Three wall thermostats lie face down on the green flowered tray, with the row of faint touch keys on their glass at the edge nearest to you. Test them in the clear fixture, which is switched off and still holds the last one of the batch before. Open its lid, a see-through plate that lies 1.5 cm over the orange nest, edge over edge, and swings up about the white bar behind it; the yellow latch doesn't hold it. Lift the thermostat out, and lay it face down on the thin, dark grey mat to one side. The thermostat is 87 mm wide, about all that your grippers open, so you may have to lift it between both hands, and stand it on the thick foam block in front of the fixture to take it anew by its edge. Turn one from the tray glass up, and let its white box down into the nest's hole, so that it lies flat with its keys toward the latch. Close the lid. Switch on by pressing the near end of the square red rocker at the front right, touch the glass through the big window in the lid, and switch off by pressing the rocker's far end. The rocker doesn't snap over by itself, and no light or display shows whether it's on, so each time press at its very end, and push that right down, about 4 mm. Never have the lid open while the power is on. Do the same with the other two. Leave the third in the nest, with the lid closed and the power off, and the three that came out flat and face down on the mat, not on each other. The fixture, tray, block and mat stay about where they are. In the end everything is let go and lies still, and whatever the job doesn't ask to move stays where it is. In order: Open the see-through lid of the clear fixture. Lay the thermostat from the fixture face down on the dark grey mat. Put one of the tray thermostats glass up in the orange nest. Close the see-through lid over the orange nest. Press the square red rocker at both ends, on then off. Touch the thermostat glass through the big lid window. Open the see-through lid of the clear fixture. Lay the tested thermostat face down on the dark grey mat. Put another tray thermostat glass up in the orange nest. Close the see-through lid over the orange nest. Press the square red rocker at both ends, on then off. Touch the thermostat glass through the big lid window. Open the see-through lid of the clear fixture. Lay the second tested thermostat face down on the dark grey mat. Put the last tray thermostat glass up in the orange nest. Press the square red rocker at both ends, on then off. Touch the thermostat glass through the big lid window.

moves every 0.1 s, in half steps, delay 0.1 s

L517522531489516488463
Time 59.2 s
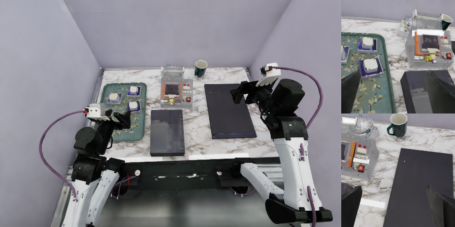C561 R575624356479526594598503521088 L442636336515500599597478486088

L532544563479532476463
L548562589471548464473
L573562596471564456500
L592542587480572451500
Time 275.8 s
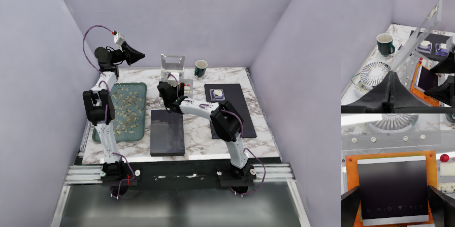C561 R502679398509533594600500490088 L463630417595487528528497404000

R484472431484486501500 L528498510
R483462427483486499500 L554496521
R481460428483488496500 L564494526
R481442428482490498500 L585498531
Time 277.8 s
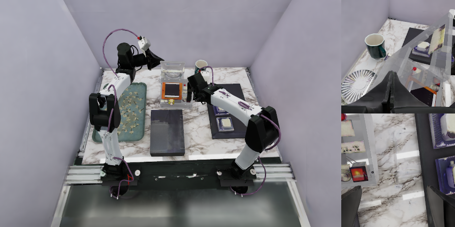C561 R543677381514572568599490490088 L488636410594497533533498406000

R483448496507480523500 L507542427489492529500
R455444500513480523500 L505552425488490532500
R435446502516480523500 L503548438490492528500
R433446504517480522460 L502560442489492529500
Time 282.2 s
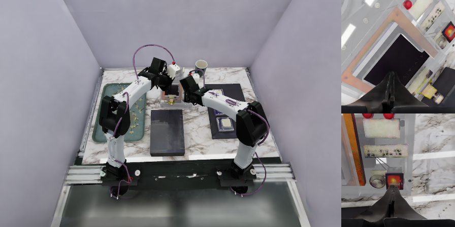C561 R527684386502571571600500497000 L498675398560566545560500420000

L503492497
L502494496
L502494496
L500494497
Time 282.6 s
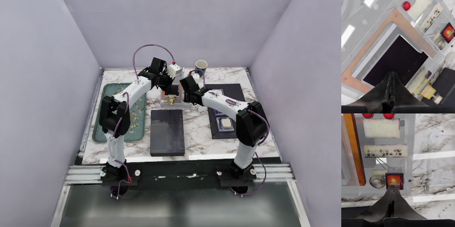C561 R527684386502571571600500497000 L499674397561566545560499420000

L500494497
L500494497
L499494499
L499494499
L499494499
L499496499
L499496499
L499496499
L499496499
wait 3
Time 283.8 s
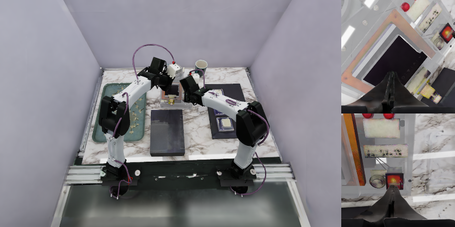C561 R527684386502571571600500497000 L499673397561565545560499420000

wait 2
R497506497497498500500
R495512494494496500500
R495524494492498500500
R497534494489498497500
R500544494489498494500
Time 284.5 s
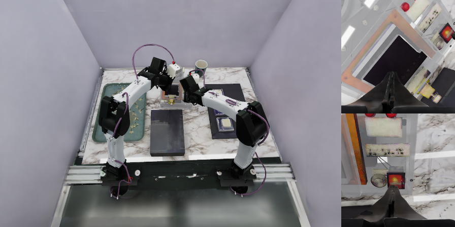C561 R526685386501571570600501498000 L499674397561565545560499420000

R503556494488500492500
R503564494485500489500
R503566494485500489500
R503556494486500491500
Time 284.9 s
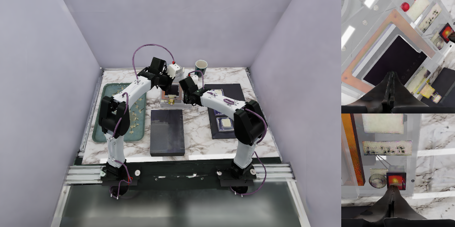C561 R526688385502573568600499499000 L499674397561565545560499420000

R503554494488500492500
R503534494492500494500
R503516497496500496500
R503490500501502499500
R504466502506502503500
R506460503507502502500
R504456504508502503500
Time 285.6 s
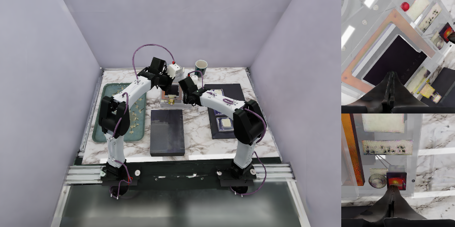C561 R526687385501573568600499499000 L499674397561565545560499420000

R502460509507502502500
R505470514
R506478519
R507484520
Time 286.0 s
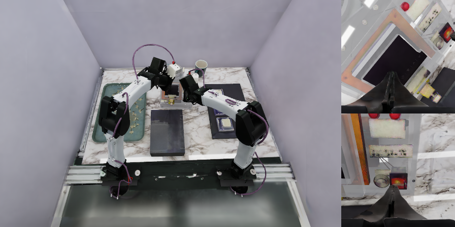C561 R525683387500571571600502499000 L499674397561565545560499420000

R510492520
R513500515
R515508511496504496500
R517514507493504495500
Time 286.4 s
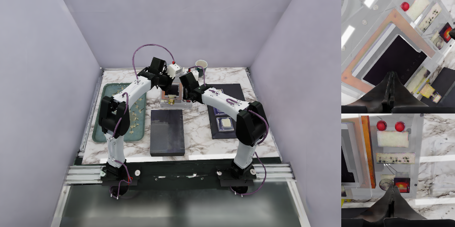C561 R525680388499569572600502499000 L499674397561565545560499420000

R514514506494504497500
R514514506496504496500
R512516508496504496500
R511516506496504496500
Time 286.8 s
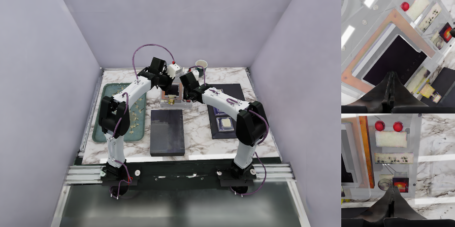C561 R525680388500570572600502498000 L499674397561565545560499420000

R510514505
R506508500
hold
R501496501
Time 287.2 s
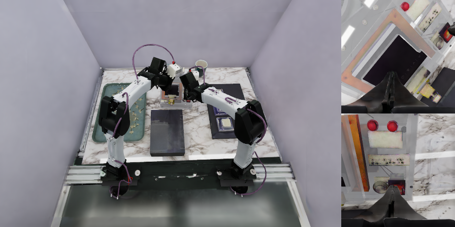C561 R526682389501571570600500498000 L499674397561565545560499420000

R500496503
R501496501
R501496501
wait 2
L500506500499500501500
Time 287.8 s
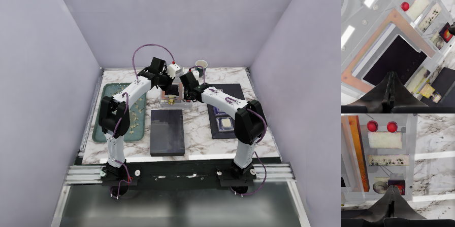C561 R526682389502571570600500497000 L499674397561565545560499420000

L500512500
L500516500497500503500
L501522501
L501526501496500504500
L501528501494498503500
L501534501493498504500
L501540501491498505500
L501544501491498505500
L500550503491498505500
L500552503490498507500
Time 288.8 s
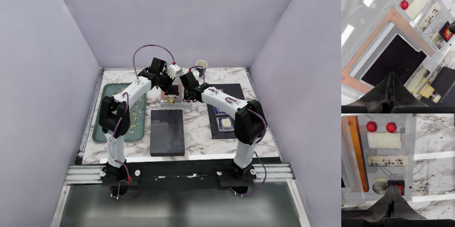C561 R527682389502571570600500497000 L499675397561566544559499420000

L500550503491498505500
L500550503491498505500
L500550503491498505500
L500548503491498505500
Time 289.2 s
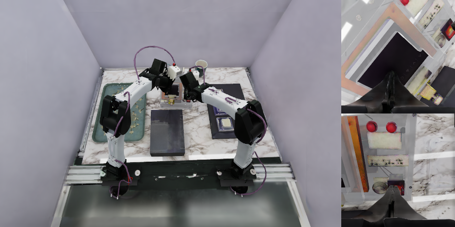C561 R527682389502571570600500497000 L499678396560568542559498420000

L500552506490498507500
L501558504488498505500
L501560504488498505500
L500500500500500500500
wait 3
R500508500 L501476501501500499500
R500516500497500500500 L501450501504500499500
R500526500494500497500 L492428500506500497540
R500538500493500495500 L485404498509500495540
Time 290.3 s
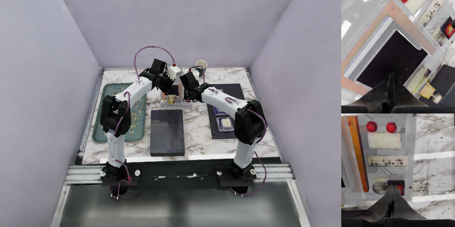C561 R527682389502571570600500497000 L498676396560569541559497420007

R500546500492500494500 L460406488509500495540
R501550499489500494500 L436410477509500495540
R501546499490500495500 L425422473507500496540
R501542499492500494500 L414440467506500497533
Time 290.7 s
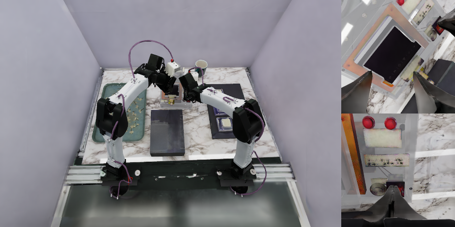C561 R527686389504573568600498497000 L493665393561566544559499420079

R501542499492500494500 L416460463501502499510
R501548499490500495500 L423472459497504500505
R502550496489500494500 L423470459
R500550494489498494500 L421466458
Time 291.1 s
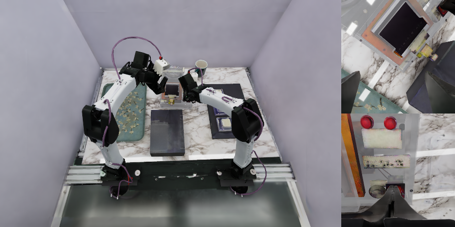C561 R527687389504573568600498497000 L480659389560566545560500420088

R502552493489498494500 L423466456
R500540494490498495500 L448476466
R500528494493500498500 L474486477
R500504494497500500500 L494500484
